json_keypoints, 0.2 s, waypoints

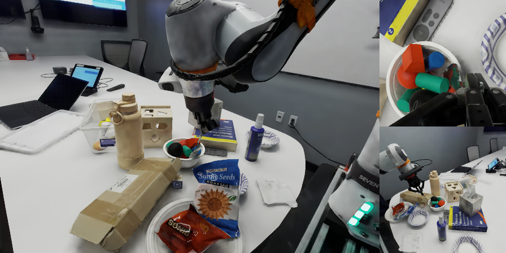R 399 164 187, 16 -45 -88, -91 27 -30, 3. Camera 69 566 444, 63 -64 -43, -69 -72 6
{"arm": {"points": [379.9, 217.1, 292.2, 409.6, 160.4, 190.0, 388.5, 166.7, 183.0]}}

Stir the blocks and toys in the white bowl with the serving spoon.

{"arm": {"points": [436.6, 199.3, 323.2, 443.2, 149.6, 213.7, 424.0, 155.2, 211.9]}}
